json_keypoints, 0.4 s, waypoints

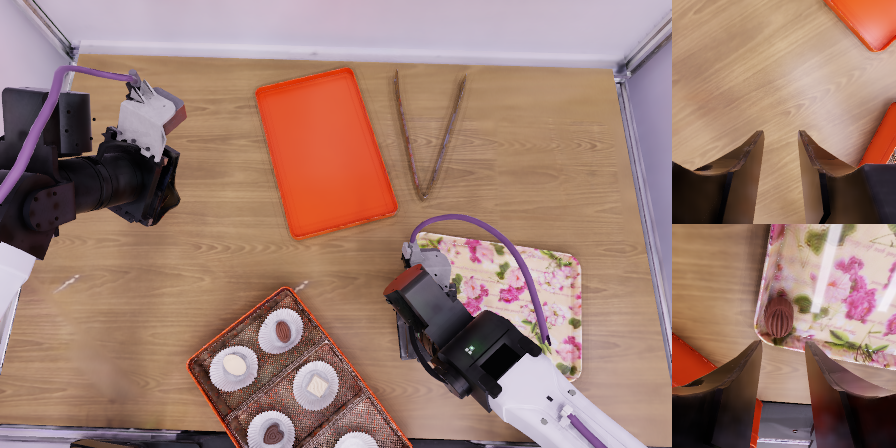R 207 -130 61, 29 4 -96, 14 -99 0, 36. L 381 244 197, 50 -28 -82, -49 -87 -1, 29. Camera 171 3 752, 29 1 -96, 3 -100 0
{"right": {"points": [172.7, -134.6, 176.0, 203.2, -102.4, 61.0, 210.9, -158.1, 61.2]}, "left": {"points": [321.0, 277.5, 295.2, 369.3, 223.1, 196.6, 393.1, 265.8, 196.9]}}

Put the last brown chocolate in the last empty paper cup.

{"right": {"points": [172.5, -133.6, 162.2, 204.4, -101.8, 47.5, 210.6, -157.9, 47.5]}, "left": {"points": [320.9, 277.4, 295.2, 369.5, 223.5, 196.7, 392.8, 265.2, 197.0]}}
